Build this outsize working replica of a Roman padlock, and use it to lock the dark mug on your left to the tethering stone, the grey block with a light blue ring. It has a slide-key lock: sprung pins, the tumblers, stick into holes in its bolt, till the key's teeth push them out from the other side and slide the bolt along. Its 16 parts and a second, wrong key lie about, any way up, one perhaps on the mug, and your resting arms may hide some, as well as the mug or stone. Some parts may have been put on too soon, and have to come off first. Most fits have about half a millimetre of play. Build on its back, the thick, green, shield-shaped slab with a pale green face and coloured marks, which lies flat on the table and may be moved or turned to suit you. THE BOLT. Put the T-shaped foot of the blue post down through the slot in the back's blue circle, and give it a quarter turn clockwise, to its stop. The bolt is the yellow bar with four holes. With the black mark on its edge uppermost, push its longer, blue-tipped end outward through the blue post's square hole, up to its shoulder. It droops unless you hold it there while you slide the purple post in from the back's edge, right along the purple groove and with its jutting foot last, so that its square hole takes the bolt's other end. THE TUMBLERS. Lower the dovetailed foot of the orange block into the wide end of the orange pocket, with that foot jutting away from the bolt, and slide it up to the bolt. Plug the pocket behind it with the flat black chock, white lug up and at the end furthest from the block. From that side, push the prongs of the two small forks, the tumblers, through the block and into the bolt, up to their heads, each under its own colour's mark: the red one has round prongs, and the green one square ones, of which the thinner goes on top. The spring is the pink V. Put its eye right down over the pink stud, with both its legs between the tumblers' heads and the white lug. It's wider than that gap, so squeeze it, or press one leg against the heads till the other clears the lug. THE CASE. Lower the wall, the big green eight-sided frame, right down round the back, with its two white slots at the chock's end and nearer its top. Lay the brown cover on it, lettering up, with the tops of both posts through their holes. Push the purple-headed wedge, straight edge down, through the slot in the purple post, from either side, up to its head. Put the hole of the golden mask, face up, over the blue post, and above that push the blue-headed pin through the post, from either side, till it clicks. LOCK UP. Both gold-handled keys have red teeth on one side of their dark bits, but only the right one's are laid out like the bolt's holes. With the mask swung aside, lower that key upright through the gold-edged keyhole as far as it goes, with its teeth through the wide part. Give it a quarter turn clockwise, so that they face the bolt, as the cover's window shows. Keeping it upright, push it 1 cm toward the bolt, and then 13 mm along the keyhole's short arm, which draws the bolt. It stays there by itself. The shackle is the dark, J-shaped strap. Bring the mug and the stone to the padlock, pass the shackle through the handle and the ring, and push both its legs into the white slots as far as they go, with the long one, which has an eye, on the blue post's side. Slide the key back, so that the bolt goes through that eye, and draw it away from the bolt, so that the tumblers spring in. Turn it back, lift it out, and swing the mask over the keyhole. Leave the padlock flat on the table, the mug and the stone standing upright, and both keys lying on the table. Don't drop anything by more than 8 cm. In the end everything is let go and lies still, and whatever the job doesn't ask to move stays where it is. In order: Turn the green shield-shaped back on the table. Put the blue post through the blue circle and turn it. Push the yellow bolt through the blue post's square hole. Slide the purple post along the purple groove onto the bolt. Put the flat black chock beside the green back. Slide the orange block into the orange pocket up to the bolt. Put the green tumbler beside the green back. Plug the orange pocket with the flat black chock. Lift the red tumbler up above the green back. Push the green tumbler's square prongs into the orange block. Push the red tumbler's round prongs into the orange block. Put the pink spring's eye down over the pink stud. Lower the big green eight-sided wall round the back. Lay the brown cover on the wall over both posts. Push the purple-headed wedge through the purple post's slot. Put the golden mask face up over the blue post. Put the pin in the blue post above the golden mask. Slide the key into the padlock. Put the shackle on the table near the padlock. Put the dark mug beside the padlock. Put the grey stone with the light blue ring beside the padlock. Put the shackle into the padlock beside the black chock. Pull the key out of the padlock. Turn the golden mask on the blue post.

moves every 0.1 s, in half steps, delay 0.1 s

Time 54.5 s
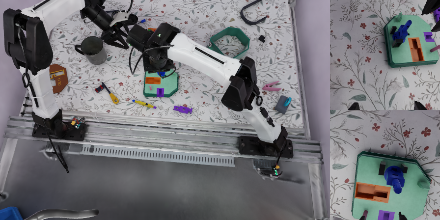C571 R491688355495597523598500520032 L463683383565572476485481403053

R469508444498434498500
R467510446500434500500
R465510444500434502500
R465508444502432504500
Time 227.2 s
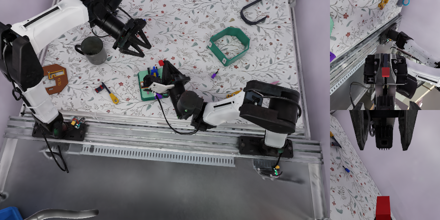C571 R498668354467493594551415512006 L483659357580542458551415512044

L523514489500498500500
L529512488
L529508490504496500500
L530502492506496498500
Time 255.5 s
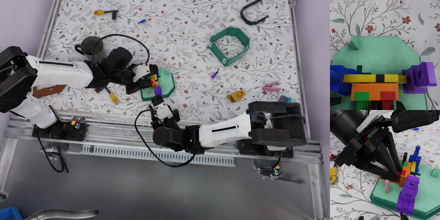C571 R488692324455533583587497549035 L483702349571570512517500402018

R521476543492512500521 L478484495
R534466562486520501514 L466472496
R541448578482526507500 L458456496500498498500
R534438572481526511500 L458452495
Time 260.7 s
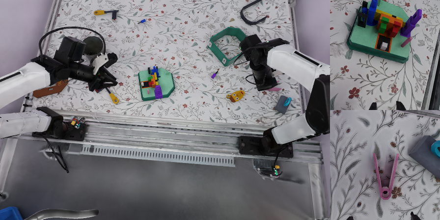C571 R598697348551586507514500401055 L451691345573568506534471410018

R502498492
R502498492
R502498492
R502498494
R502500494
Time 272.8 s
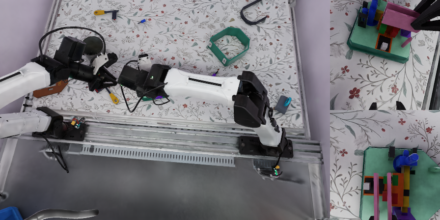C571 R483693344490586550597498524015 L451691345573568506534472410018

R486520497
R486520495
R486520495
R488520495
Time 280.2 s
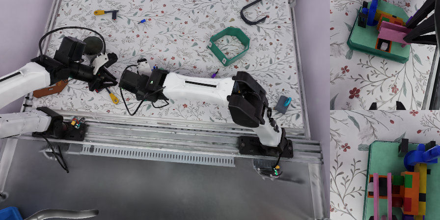C571 R480699344486587548596501526015 L451691345573568506534472410018

R506546500498500494490
R504542498
R500538498500500496490
R500534498
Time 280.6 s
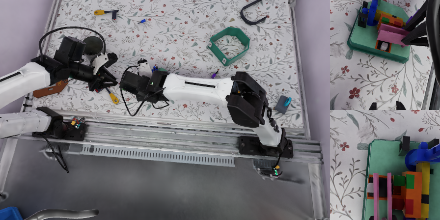C571 R480701344486586548596501526015 L451691345573568506534472410018

R502534496
R502532496500500494490
R502532496500500494490
R502532496500500494490
R502532496500500494490
R502530498500500494490
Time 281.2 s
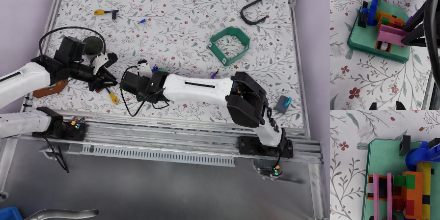C571 R480702344485586548596502526015 L451691345573568506534472410018

R504528498498500494490
R504526500500500494490
R504516500
R504508500
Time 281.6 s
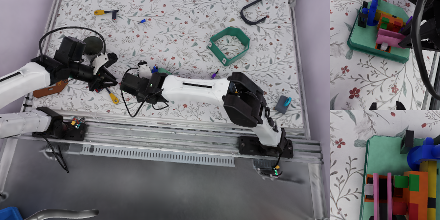C571 R480705344487587548596500526015 L451691345573568506534472410018

R504504502
R504504502
R504504502
R502504500
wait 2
R502502502
hold
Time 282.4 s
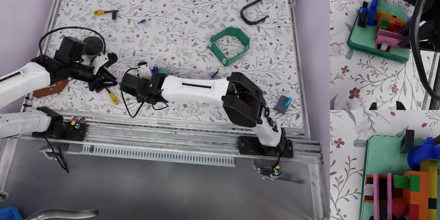C571 R480705344487587548596500526015 L451691345573568506534472410018

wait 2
R500504498498500498490
R500504500
R500506500
R500506500
R500506498
R500506498
R500506498
R500506498
R500506498
R500506498
R500506498
R500506498
R500506498
R500506498
R500504498
R500500496500498500490
R500500496500498500514
R500500496500498500507
R500500498500500500506
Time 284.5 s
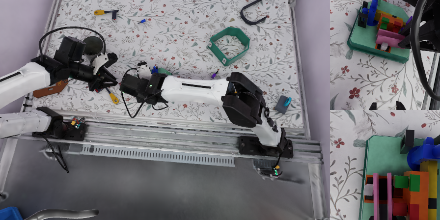C571 R481706343488587548596498526025 L451691345573568506534472410018

R496492500
R494484502
R494484502
R494484502
R494486502
R494486502
R494486502
R494486500
R496486500
R496486502
R496486502
R496486502
R496488500
R496488500
R496488500
R496488502
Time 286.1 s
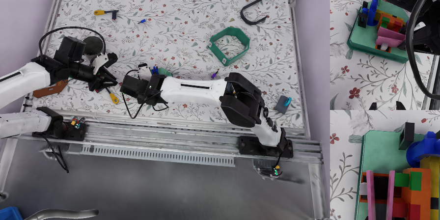C571 R481706343489587548596498526022 L451691345573568506534472410018

R498490502
R498496502
hold
R498504500
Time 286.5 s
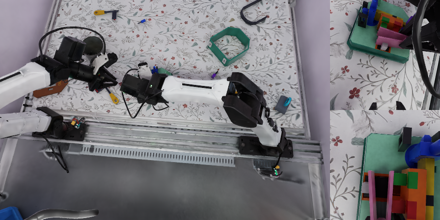C571 R481705343488587548596499527022 L451691345573568506534472410018

R498504500
R498504500
R498504500
R498504500
R498504502
R498504502
R498504502
R498504500
R498504500
R498492494
R499480488
R503458478
R510440469
R519410481500500498511
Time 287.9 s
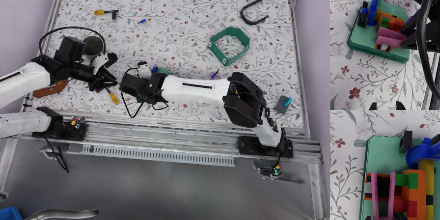C571 R481703342488587548596498527022 L451691345573568506534472410018

R526382500498500498511
R540398534498500496508
R557432555493498490500
R576474574489496481500
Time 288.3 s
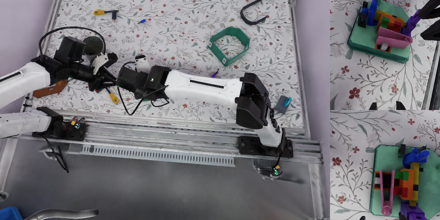C571 R482687344485586550596501527032 L451691345573568506534472410018

R563500554489496481500
R555502545487490485500
R548506539485486487500
R555506547483486487500
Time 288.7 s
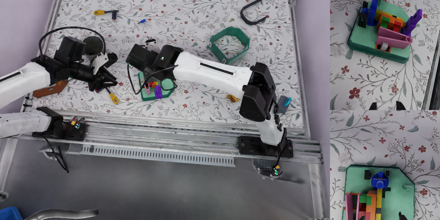C571 R490686355492588548596494527032 L451691345573568506534472410018

R546504537485490491500
R553500543485490491500
R552498539486488493500
R559498547484486493500
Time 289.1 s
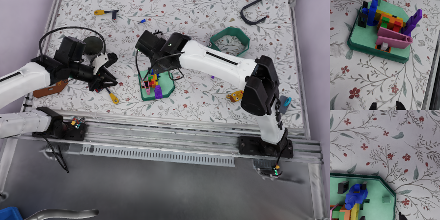C571 R498687364496590544595490529032 L451691345573568506534472410018

R546496535488488495500
R552494539488488497500
R552494535486486497500
R561494540484484497500
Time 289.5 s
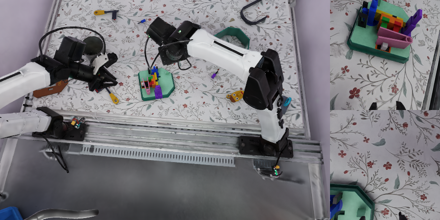C571 R506688372499592540594488531032 L451691345573568506534472410018

R548492529488488499500
R554492531488488499500
R554492527488486501500
R562492532486484501500
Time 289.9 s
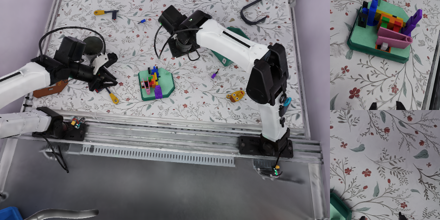C571 R515688379500593536593486534032 L451691345573568506534472410018

R551490523488488503500
R560490525488488503500
R559490521488486503500
R568490524486484503500
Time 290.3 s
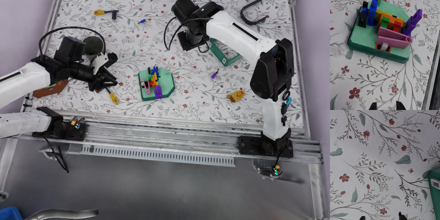C571 R524688386500594533592487537032 L451691345573568506534472410018

R553492515488486503500
R561494516488486505500
R559492515488484505500
R569492518486484507500
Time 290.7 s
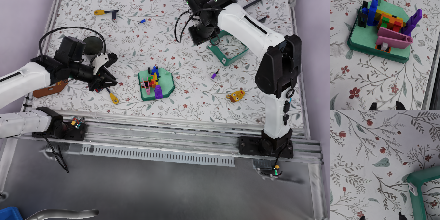C571 R534688392500595530591487540032 L451691345573568506534472410018

R555494511488488507500
R561492510490488507500
R557492509490484509500
R567492510490482509500
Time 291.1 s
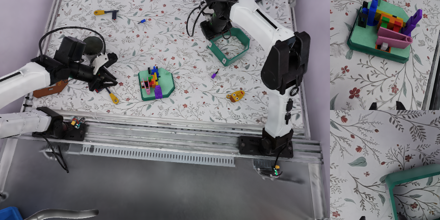C571 R545688396500596527590488543032 L451691345573568506534472410018

R581492511491482511500
R589492511491484511500
R584492505491482511500
R580496497491480513500
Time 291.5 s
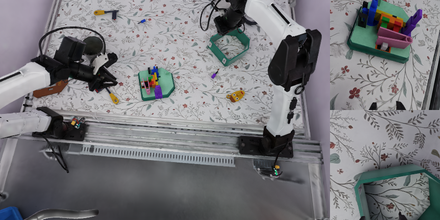C571 R560688402498597526589490545032 L451691345573568506534472410018

R576498494491480513500
R578498493493480514500
R549498487493482512500
R543500483493484512500
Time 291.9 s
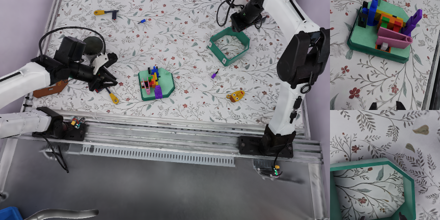C571 R575687405495597524587492549032 L451691345573568506534472410018

R535502480493484512500
R535502480493484512500
R537504482495486514500
R535504480495488512500
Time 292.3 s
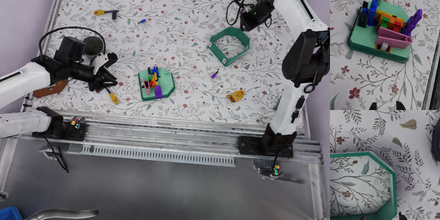C571 R582687405493597524585493553032 L451691345573568506534472410018

R513504479495490512500
R499508482495490512500
R491512483495490512500
R493518484495492512500
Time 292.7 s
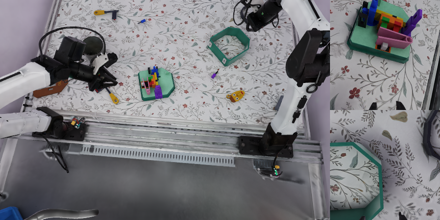C571 R585688405492597523583494555032 L451691345573568506534472410018

R497522486495494512500
R499524488497494512500
R500526492497496512500
R498524492497496512500
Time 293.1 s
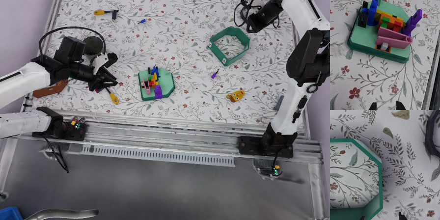C571 R587690405491597522583495556032 L451691345573568506534472410018

R494516492499496512500
R492516492497496512500
R489516491497496512500
R489512491497496512500
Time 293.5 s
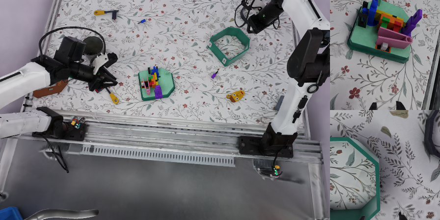C571 R587691405491597523583495556032 L451691345573568506534472410018

R489512491497496512500
R491512490497496510500
R494506492498498508500
R494502496
